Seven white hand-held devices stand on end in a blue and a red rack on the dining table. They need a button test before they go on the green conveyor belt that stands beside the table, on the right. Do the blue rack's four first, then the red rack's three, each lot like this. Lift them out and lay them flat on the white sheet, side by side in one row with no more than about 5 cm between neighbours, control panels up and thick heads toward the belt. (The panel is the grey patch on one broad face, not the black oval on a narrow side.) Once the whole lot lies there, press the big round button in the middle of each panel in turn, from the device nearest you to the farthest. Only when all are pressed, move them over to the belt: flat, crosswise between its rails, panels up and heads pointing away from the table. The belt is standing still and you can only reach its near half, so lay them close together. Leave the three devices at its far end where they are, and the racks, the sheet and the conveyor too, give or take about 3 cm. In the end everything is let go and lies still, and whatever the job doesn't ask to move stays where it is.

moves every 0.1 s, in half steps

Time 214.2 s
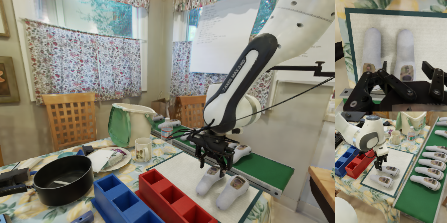C516 R546605387502600500426502568075e594453329

R488594510
R488578510
R489560508502500505500
R487536507501500507500
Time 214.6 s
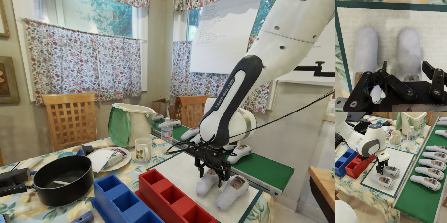C516 R547616388504600500427502568075e589460331

R486520506501498507500
R487510504500498509500
R489506503500498509500
R490504502498500508460
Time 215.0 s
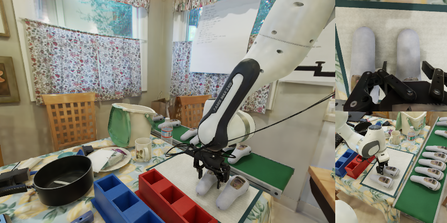C516 R546617388503600500427502568073e588462331

R492504503499500506460
R495504502499500506460
R496502503500500504460
R501502498499500502460
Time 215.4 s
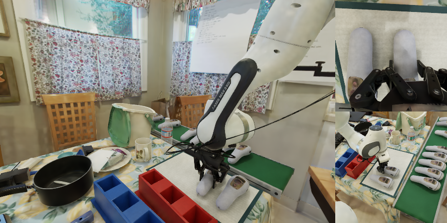C516 R545617389500600500427500568051e588462333

R502502496500500500460
R502502496500498500460
R502502496500498500460
R502502496
R502502496
R502502496
R502502496
R502490496
R502478496
R518444505
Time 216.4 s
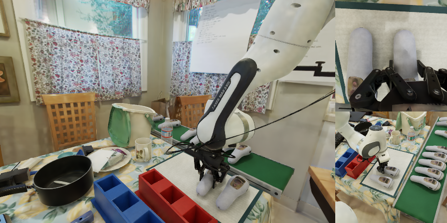C516 R545617389500600500427500568051e588461333

R534408513502500501490
R575388533504502502490
R614380541504502502490
R653404548503504504490
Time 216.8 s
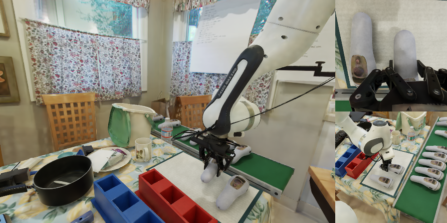C516 R552607397498600503428496569051e594454334

R676430551503504504490
R685454556502504505490
R686468559503504506490
R676472560503504508490
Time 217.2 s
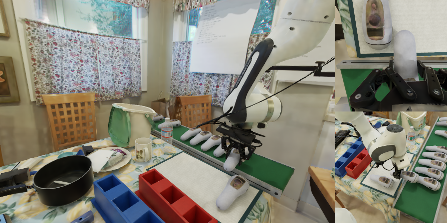C516 R579603409497600506430494571051e604446343

R667474560504504509490
R646474553503504511490
R626474548505504512490
R585492531504504509490
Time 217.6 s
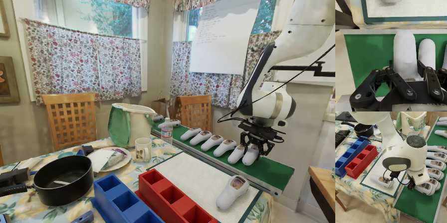C516 R603602419494600508432490573051e613444355

R553510516504502509490
R518522500503500506490
R499528497
R492522503
